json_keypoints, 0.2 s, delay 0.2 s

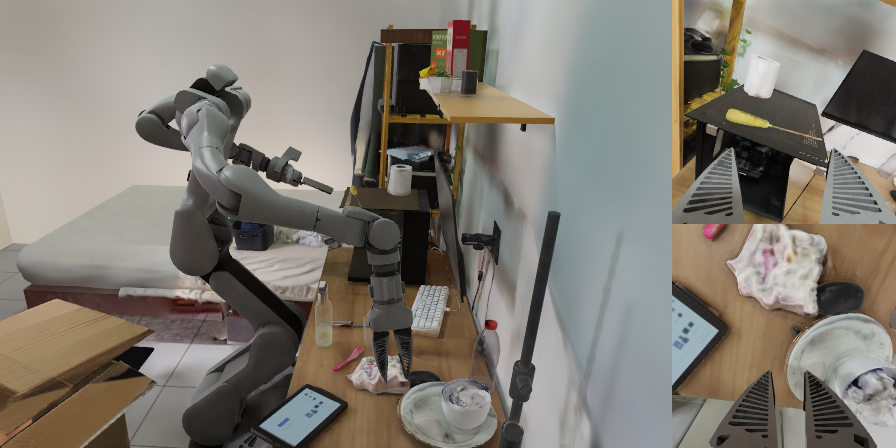R 548 -516 116, 13 -24 -96, 97 25 7, 42. L 300 261 327, 93 1 -37, 14 -93 33, 119. Camera 522 -1544 862, -10 93 -34, 99 11 0
{"right": {"points": [531.6, -488.0, 231.4, 517.6, -524.0, 113.6, 577.9, -508.5, 118.2]}, "left": {"points": [188.4, 259.1, 371.5, 309.8, 195.6, 350.2, 290.2, 325.6, 304.8]}}

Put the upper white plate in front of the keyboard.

{"right": {"points": [544.1, -507.3, 215.3, 537.8, -571.2, 109.5, 594.0, -548.6, 109.9]}}
